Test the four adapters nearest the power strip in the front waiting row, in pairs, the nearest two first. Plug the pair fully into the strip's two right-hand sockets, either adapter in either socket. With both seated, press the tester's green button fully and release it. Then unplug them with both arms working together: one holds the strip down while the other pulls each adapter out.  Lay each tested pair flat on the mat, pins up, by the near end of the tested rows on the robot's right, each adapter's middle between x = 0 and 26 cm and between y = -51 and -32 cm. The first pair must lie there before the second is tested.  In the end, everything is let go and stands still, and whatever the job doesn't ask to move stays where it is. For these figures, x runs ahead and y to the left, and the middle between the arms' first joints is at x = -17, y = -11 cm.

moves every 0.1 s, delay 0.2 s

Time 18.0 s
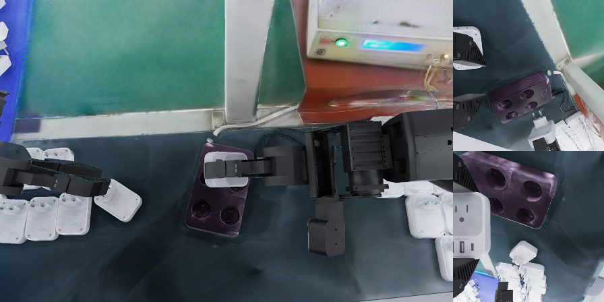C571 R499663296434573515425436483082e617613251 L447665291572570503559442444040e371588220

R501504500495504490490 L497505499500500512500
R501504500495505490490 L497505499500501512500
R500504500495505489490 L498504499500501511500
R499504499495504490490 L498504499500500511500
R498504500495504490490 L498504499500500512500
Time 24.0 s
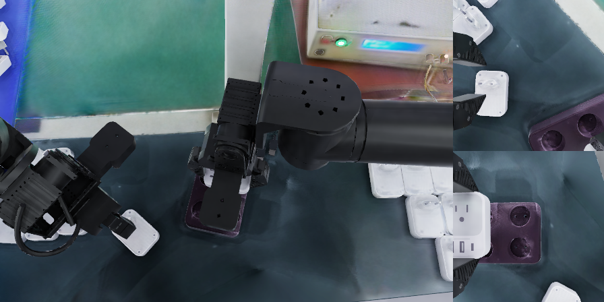C571 R502674296500600499402500521082e589600278 L452675276500600500578500437040e383578248

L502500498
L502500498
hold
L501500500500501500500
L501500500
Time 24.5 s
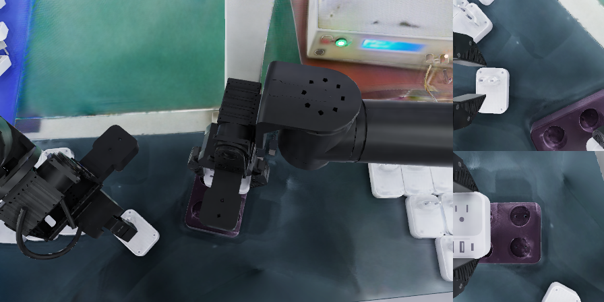C571 R502674296500600499402500521082e589600278 L453675275500600500577500436040e383578249

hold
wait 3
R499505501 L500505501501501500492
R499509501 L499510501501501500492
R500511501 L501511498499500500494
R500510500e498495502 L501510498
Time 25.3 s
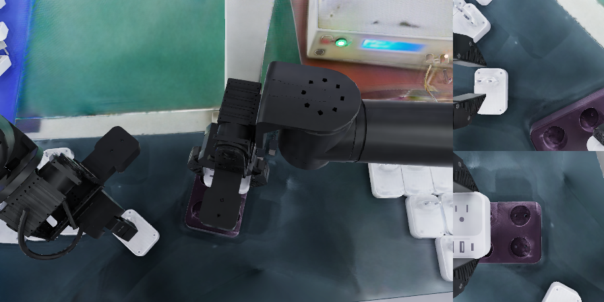C571 R502674296500600499402500521082e589600278 L453676275500600501576500435039e383579249

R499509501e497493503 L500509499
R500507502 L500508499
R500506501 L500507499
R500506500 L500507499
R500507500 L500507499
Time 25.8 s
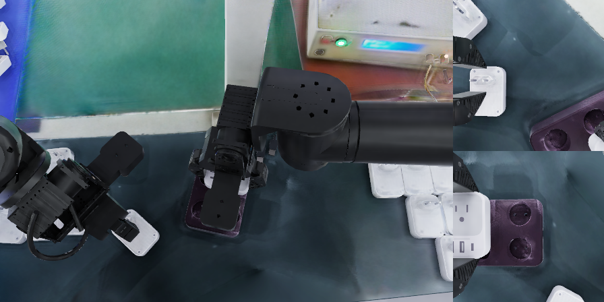C571 R502679296500600499402500522082e588600279 L453681275500600500576500435033e384581250

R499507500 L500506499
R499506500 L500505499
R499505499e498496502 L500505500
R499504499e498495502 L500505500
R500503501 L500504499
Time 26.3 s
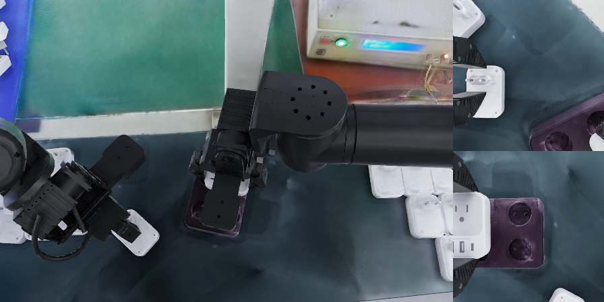C571 R502682296500600499402500522082e588600279 L453683275500600500576500435033e384582251

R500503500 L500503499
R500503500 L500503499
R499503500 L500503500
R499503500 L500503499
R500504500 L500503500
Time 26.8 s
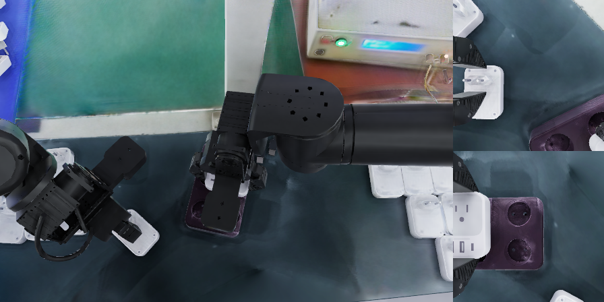C571 R502683296500600499402500522082e587599279 L453685275500600500576500435033e384583251

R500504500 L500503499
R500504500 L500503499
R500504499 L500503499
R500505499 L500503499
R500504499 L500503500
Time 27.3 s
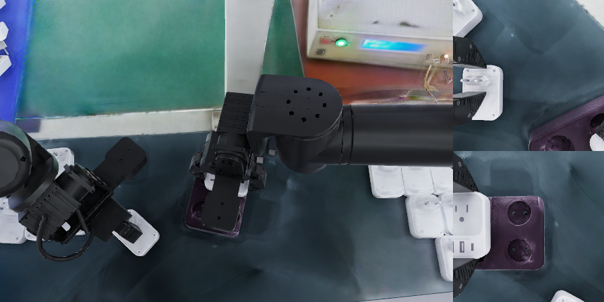C571 R502684297500600499402500521082e587600279 L453686275500600500576500435033e384583251

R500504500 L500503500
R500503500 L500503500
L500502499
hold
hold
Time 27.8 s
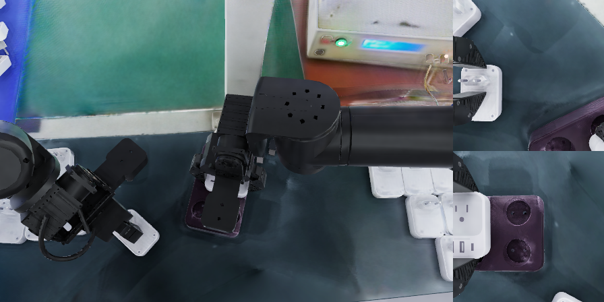C571 R502685296500600499402500522082e587600279 L453687275500600500576500435033e385584252

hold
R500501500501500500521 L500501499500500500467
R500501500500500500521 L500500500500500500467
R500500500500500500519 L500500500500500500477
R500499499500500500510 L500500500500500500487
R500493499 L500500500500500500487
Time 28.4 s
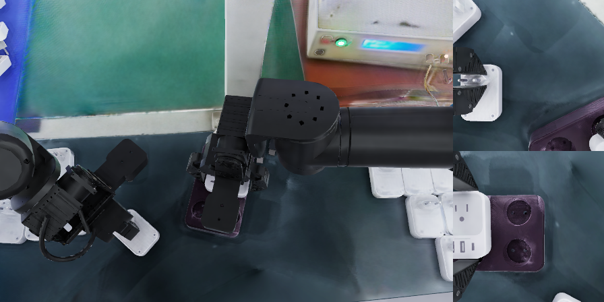C571 R502686297500600499402500521096e587600279 L453687275500600500576500435014e385584252

R500488500 L500500500500500500487
R500485502502499503500 L500494500
R500485501503498506500 L500488500
R502485501504497508500 L499484502
R502486501504496508500 L500484503
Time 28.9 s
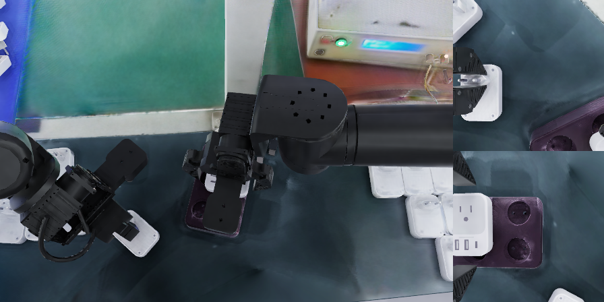C571 R502682296497600500402497520103e589599279 L453686274500600499576499435014e384583251

R502487501504496509500 L500485503
R501487502505495511500 L500485502
R500488501506495511500 L500484502
R499488500506495511500 L500484502
R497489498505495512500 L501484503501500494490
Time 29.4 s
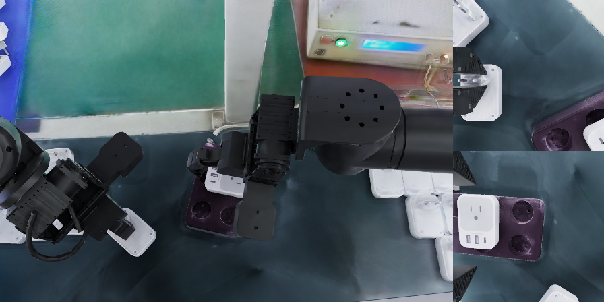C571 R502675297479598507403479511103e600597274 L453679274500600499576499435014e383580249

R497489500505495512500 L501485502500499489490
R495491499505495511500 L501485504500499486490
R494491499506495511500 L503484505500499485490
R493492498505495511500 L504485507500499485490
R493493498505495511500 L505488508500499484490
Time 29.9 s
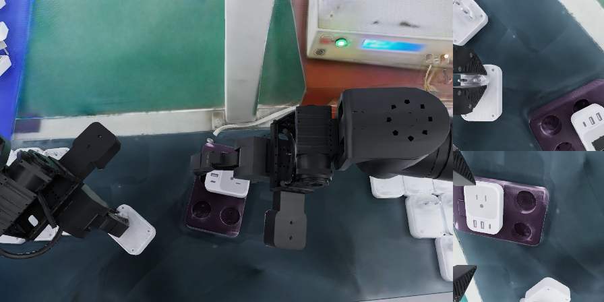C571 R498669296457590513410457499103e610596267 L454672275517599499575487436014e378581240

R492493499506495512500 L506491510500498484490
R493493498505494512500 L507492511499498485490
R493494498505494511500 L507493512499499485490
R494494500505496511500 L507494513500498484490
R493494499505496511500 L507495512499498484490
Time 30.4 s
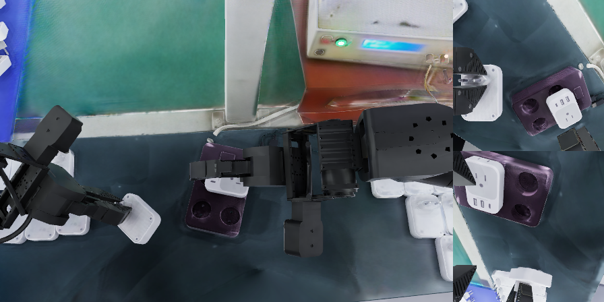C571 R493665295437576515423439485103e615597262 L457666279544590499569465437014e373584229

R493494499505495511500 L507495511499499485490
R493494499505495511500 L506496511499498485490
R494495500505495511500 L506496511498498484490
R493495499505495511500 L505497511498498485490
R493495500505495511500 L506497511499499485490
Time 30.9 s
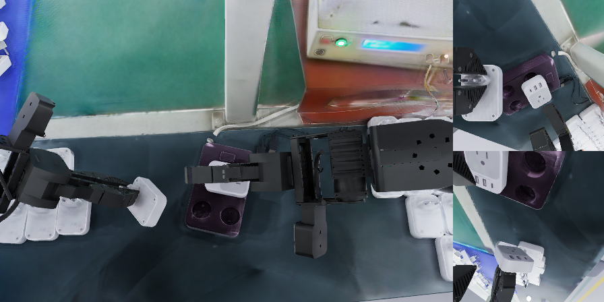C571 R488661294420559514440425472103e618599258 L462663285569573500557446438014e372587224

R493494500505495511500 L506496511499499485490
R492494500505496511500 L506497511498498485490
R491494499505495511500 L505497511498499485490
R491495498505495511500 L505498509499499485490
R492495500505495511500 L505498509499498485490
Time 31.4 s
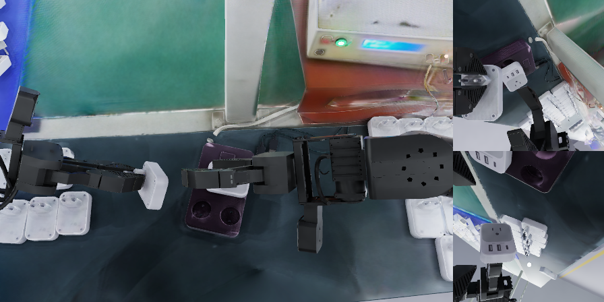C571 R485657294409541511458418461103e618602257 L465660291585553501542433439014e372589226

R492495499505495511500 L506497506498499485490
R495498500503498506500 L503500503499499491490
R495497499503497506500 L503499503499499491490
R493492499505495510500 L506493503499499486490
R492493501505495511500 L508493502498499485490
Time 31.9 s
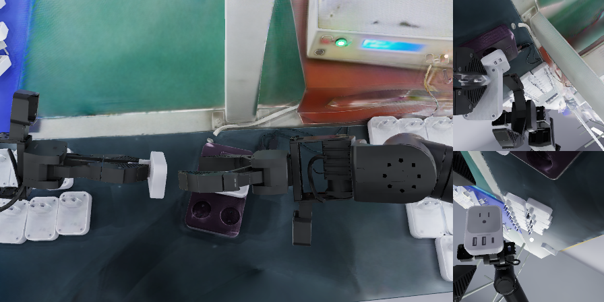C571 R480653293402521505479415451103e615607258 L468657295596528502523423440014e375593231

R492494500505495511500 L507494500498499485490
R492493500504497509500 L508493500499500488490
R491492500503498506500 L508493499499500492490
R493493500502498504500 L506493500500499495490
R494493502 L506493500
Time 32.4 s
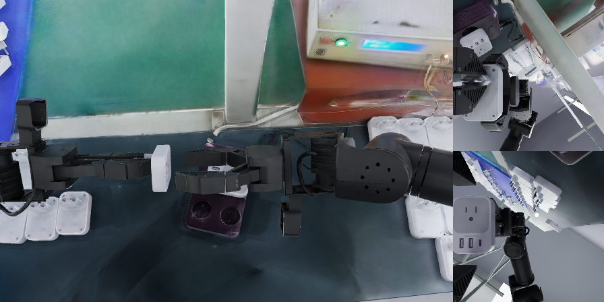C571 R477649293400504498498417444103e610611260 L472653296600504503505419441014e377598236

R494493502 L507492500
R495494501 L504493501
R498496499 L501496501
R499498499 L500498501
L500498501
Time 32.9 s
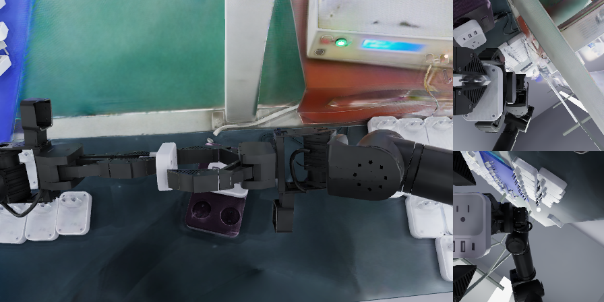C571 R474646293400500497502418442102e608612262 L474650295600500503502419441014e377598236

L500498501
L500498501
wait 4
R499499503
R498498505
R499498504500500501460
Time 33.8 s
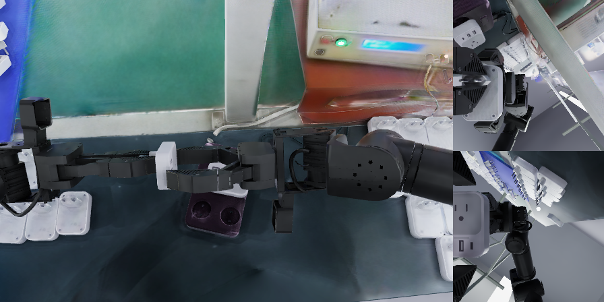C571 R473646293400500496502418442102e608611262 L474650296600500503502419441014e377598236

R500499502500500501460
R500501501500500500460
R499501500500500500460
R499500500500500500460
R499500500500500500460
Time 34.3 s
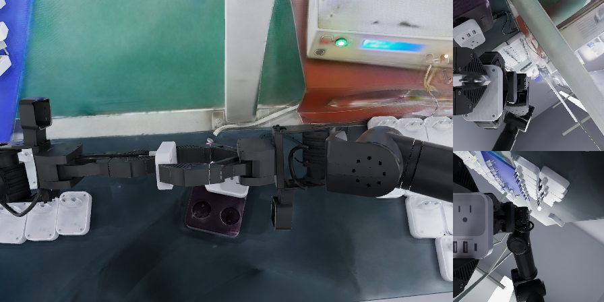C571 R473645294400500496502418442082e608611262 L474649296600500503502419441014e377598236

R499500500500500500460
L500500500500500500527
L500500500500501500527
L500500500500501500523
L499501500500500500510
